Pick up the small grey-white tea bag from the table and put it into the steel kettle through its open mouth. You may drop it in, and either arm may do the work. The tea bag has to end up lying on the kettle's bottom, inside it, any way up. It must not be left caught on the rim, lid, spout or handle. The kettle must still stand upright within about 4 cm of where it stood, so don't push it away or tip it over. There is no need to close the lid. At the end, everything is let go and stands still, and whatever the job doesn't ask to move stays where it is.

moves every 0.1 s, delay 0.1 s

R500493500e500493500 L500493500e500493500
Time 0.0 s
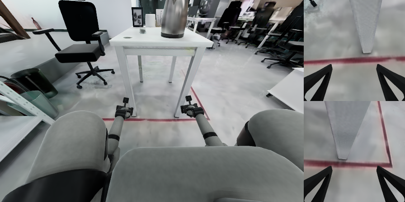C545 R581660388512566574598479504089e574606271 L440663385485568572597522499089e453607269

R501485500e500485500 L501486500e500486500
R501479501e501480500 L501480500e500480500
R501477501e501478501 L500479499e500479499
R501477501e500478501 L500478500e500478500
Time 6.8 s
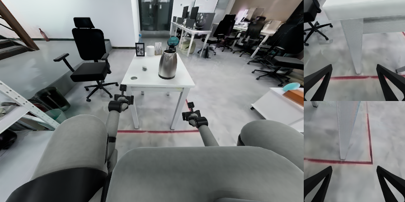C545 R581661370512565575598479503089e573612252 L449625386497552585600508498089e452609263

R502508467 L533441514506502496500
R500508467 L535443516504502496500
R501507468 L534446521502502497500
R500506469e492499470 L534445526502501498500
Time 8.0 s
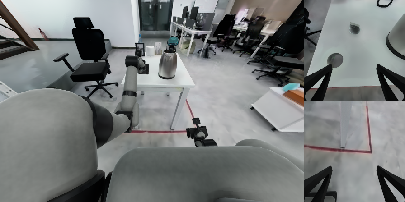C545 R582667339513566574598478503089e571611223 L478585418504557582600501494089e471583303

R499500498 L501496506
L501498502
L501498501
L501498501
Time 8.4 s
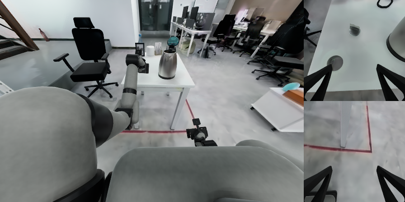C545 R582667338513566574598478503089e571610222 L478585420504558582600501494089e472581305

L501498501
L501498501
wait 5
B505500501
B510500500
B515500500
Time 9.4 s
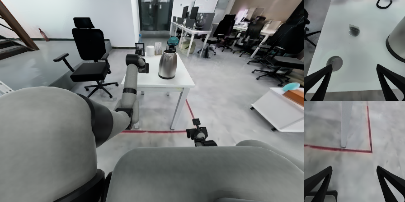C545 R582667338512566574598479503089e571610222 L478584420505557582600501493089e472581305

B518500500
B519500500
B519500500
B519500500
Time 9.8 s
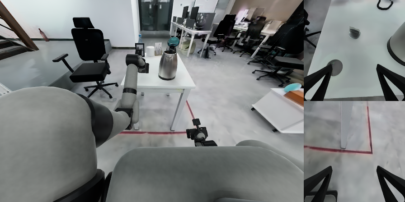C545 R582667338512567574598479503089e571610222 L478584420505557582600501493089e472581305

B519500500
B519500500
B520500500
B520500500
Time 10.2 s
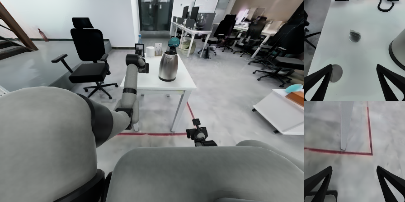C545 R582667338512567574598479503089e571610222 L478584420505557582600501493089e472581305

B520500500
B519500500
B519500500
B519500500
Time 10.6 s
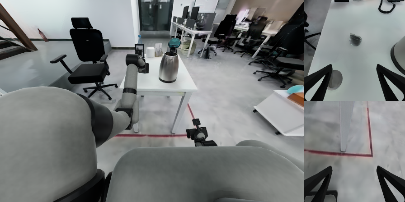C545 R582667338512567574598479503089e571610222 L478584420505557582600501493089e472581305

B519500500
B519500500
B519500500
B519500500
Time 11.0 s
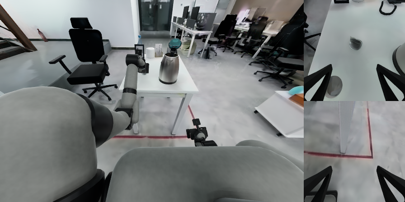C545 R582667338512567574598479503089e571610222 L478584420505557582600501493089e472581305

B519500500
B520500500
B520500500
B520500500
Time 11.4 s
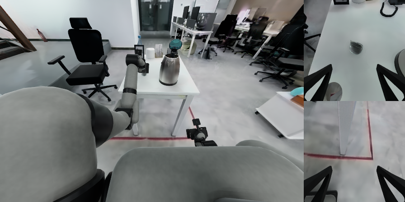C545 R582667338512567574598479503089e571610222 L478584420505557582600501493089e472581305

B519500500
B519500500
B519500500
B519500500
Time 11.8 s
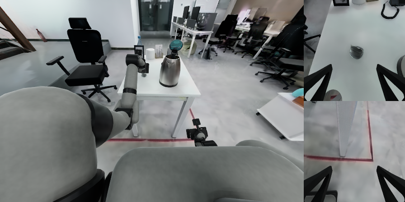C545 R582667338512567574598479503089e571610222 L478584420505557582600501493089e472581305

B519500500
B519500500
B519500500
B519500500
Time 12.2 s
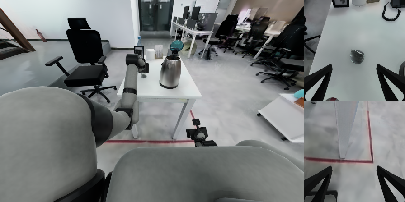C545 R582667338512567574598479503089e571610222 L478584420505557582600501493089e472581305

B520500500
B520500500
B520500500
B519500500
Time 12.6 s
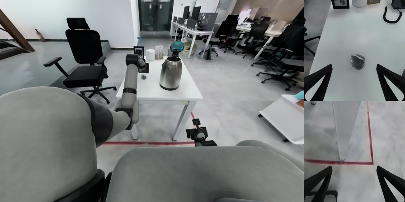C545 R582667338512567574598479503089e571610221 L478584420505557582600501493089e472581305

B519500500
B514500500
B509500500
hold
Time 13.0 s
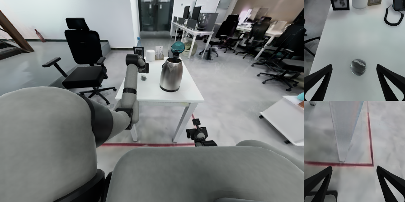C545 R582667338512567574598479503089e571610221 L478584420505557582600501493089e472581305

hold
hold
hold
L502500501499504500488
L503501503498508500488
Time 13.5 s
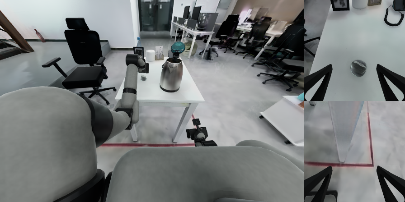C545 R582667338512567574598479503089e571610222 L478584420506557582600501492086e471580305

L502503505498514501495
L504504506498518501500
L503510507497521502500
L504514510497524502500
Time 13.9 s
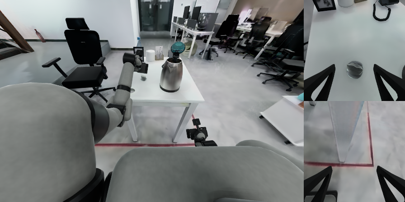C545 R582667338512567574598479503089e571610222 L481587423523560577596500471077e463576306

L503522509497519501500
L500527508498512501500
L502526504499507501500
L501524501
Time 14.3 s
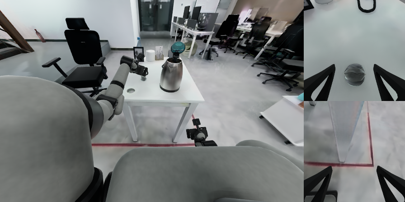C545 R582667338512567574598479503089e571610222 L483595427540562568586500449077e456568308

L500514500
L502509499
L502505499
L501503499
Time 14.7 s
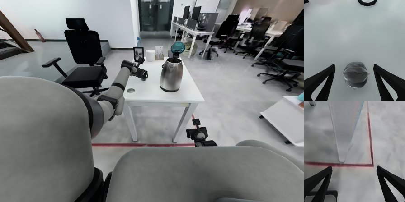C545 R582667338512567574598479503089e571610222 L483601427541562567585501448077e457569308

L501502499
L501502499
hold
hold
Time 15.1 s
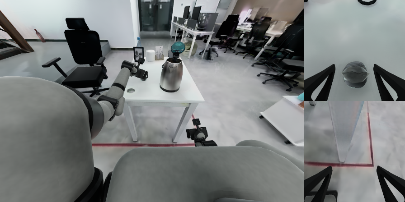C545 R582667338512567574598479503089e571610222 L483601427541562567585500448077e457569308

hold
hold
L500499500500500500460
L500499500500500500460
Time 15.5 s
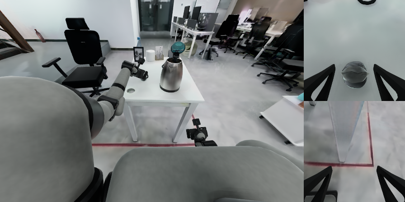C545 R582667338512567574598479503089e571610222 L483601427541562567585500448070e457569308

L500499500500500500460
L500499500500500500460
L500499500500500500463
L500499500500500500465
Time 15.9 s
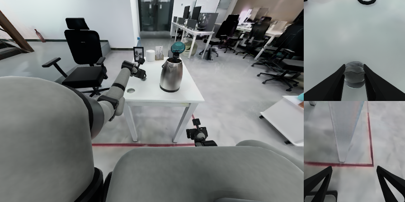C545 R582667338512567574598479503089e571610222 L483601427541562567585500448036e457569308

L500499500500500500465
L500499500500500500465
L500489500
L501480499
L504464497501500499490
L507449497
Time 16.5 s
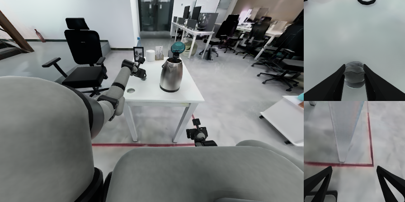C545 R582667338512567574598479503089e571610222 L484598426540563566585500448036e457568308

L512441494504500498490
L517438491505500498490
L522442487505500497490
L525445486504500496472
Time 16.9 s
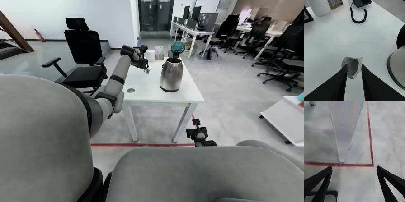C545 R582667338512567574598479503089e571610222 L490577423542559569585501447018e457566309

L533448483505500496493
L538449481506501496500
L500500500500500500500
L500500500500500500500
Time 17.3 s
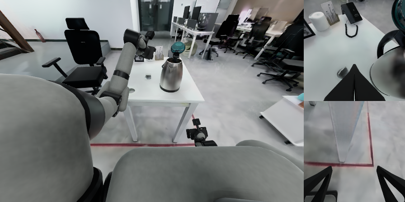C545 R582667338512567574598479503089e571610222 L502558417545552573585502447000e461565310

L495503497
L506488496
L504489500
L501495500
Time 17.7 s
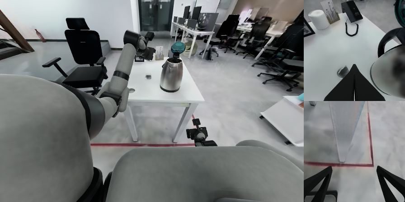C545 R582667338512567574598479503089e571610222 L501561417544554572585501448000e460566310

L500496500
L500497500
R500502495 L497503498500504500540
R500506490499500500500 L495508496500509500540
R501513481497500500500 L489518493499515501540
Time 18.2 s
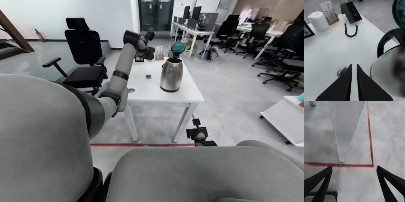C545 R582667337512566574598479503089e571610221 L501561417546553571583501444020e458565310

R500517476496500500500 L484524492499519502540
R500521471495500500500 L479532490498523502536
R499524469495500500500 L475536489497524503521
R501523470495500500500 L477532490497522503507
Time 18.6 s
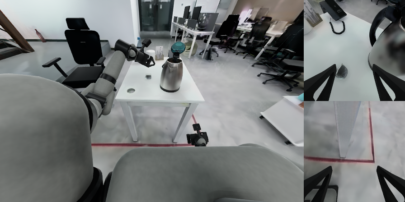C545 R582675327512570571598479504089e570608215 L496572413567554550559502419078e446563306

R501520473496500500500 L480525492499519502500
R501514481 L485517494500514502500
R500511484497500500500 L489514495499511502500
R500507489e505496497 L493509497499507502500
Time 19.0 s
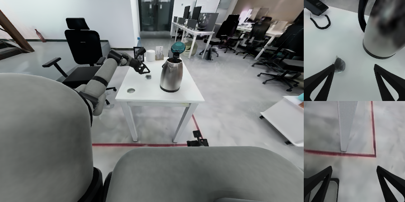C545 R582680320511572568598480505089e569607211 L492580410575555535541503409079e441561304

R501504493e506496498 L495504498499504501500
R501503496 L498501498
R501502497 L498501499
R501501497
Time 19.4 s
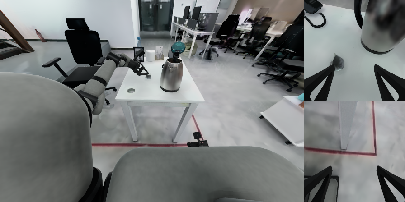C545 R582682318511573567598480506089e571606211 L490582410577556531536502407079e441560304

R500501498
R500501498
R501501498
hold
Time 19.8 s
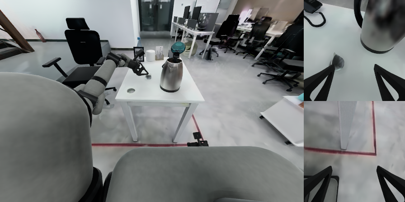C545 R582682318511573567598480506089e571606211 L490582410576557531536502407079e441560304

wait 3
B506500500
B511500500
B516500500
B519500500
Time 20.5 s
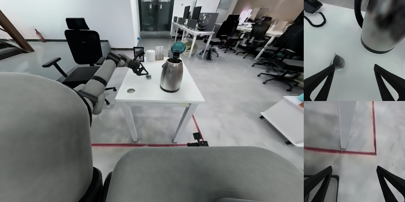C545 R582682317512573567598480506089e571606211 L490582410576557531536502407079e441560304

R500498501 B519500500
B519500500
B519500500
B519500500
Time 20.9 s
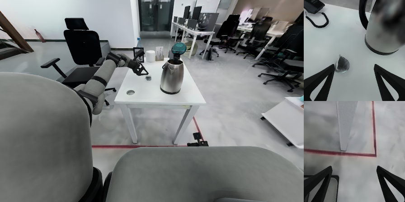C545 R582682317512573567598479506089e571606211 L490583410576557531536502407079e441560304

B519500500
B520500500
B520500500
B520500500
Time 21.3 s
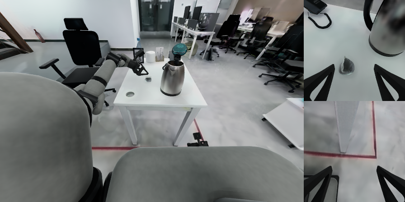C545 R582682317512573567598479506089e571606210 L490583410576557531536502407079e441560304

B519500500
B519500500
B519500500
B519500500
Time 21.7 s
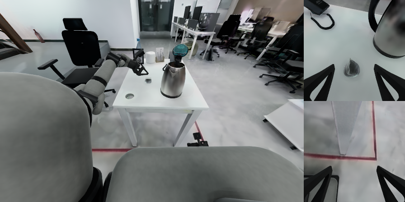C545 R582682317512573567598479506089e571606210 L490583410576557531536502407079e441560304

B514500500
B509500500
hold
hold
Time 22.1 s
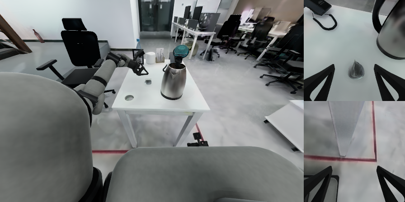C545 R582682317512573567598479506089e571606210 L490582410576557531536502407079e441560304

hold
hold
L505508501499499502482
L509516502498499505482
L512529502497499504492
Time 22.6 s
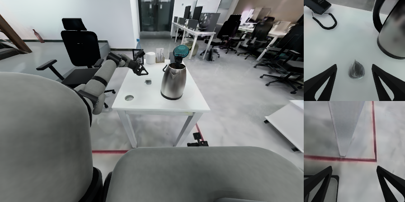C545 R582682317512573567598479506089e571606211 L491585409575559530536502407065e442560304

L510535503498498502500
L505533502
L504531500
L501521501
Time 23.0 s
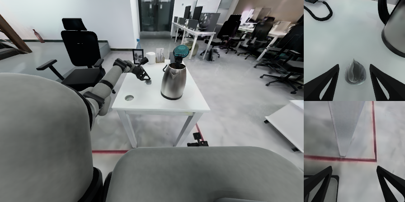C545 R582682317512573567598479506089e571606211 L494598410573562529536500407061e446563305

L501512501
L500505501
hold
hold
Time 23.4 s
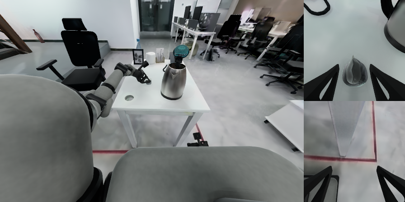C545 R582682317512573567598479506089e571606211 L494601410573562529536500407061e447565305

hold
L500500502501499501460
L500500501501499500460
L501500500500500500460
L501500499500500500474
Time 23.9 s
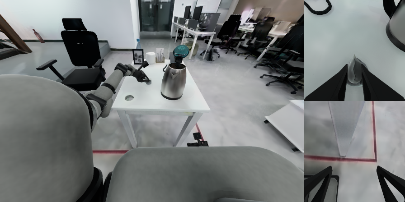C545 R582682317512573567598479506089e571606211 L494602411572562530538501407017e447565305

L501497500500500500491
L500498500
hold
hold
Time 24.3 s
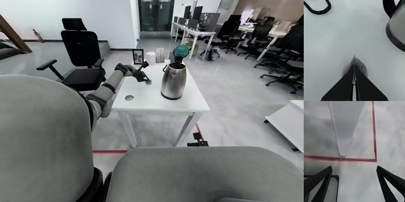C545 R582682317512573567598479506089e571606211 L494602410573562530537501407002e446565305

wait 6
L501488499
L502477499
L504460497501500499499
L505448495
L511440490502499497499
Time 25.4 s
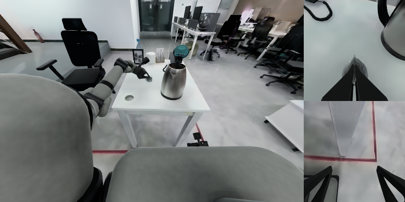C545 R582682317512573567598479506089e571606211 L496592409573562530538500408002e445563305

L516437486503498496499
L521440482503497496499
L522442480503496495499
L529446476503497494499
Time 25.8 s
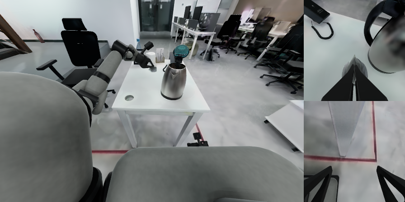C545 R582682317512573567598479506089e571606211 L504568403575557534541501409002e442560305

L534451473503496494499
L543459469503496494499
L548464467502497494499
L545479470501497495499
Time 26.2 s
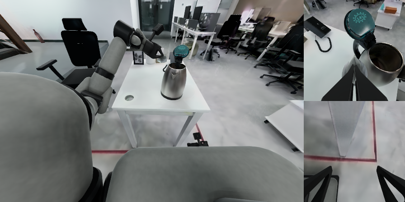C545 R582682317512573567598479506089e571606210 L519549391576550542548502412002e446562306

L541487473501497496499
L533499479
L526504485499500499499
L514504494
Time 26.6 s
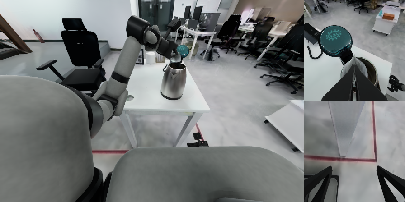C545 R582682317512573567598479506089e571606210 L534546381576547545550501413002e457568308

L508503497
L503501499e499498500
Le497497500
hold
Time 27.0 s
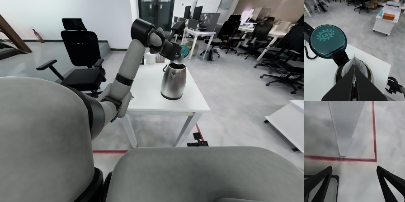C545 R582682317512573567598479506089e571606210 L537547379576547545551500414002e460570308

L498499503
L499499503
L499499503
L499499502
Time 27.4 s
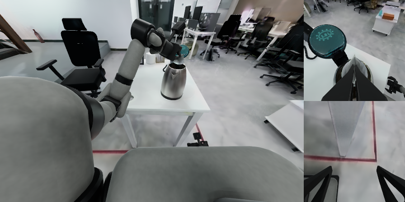C545 R582682317512573567598479506089e571606210 L537547379576547545551500414002e459569308

hold
hold
hold
L499498500500499500540
L499497500500499500540
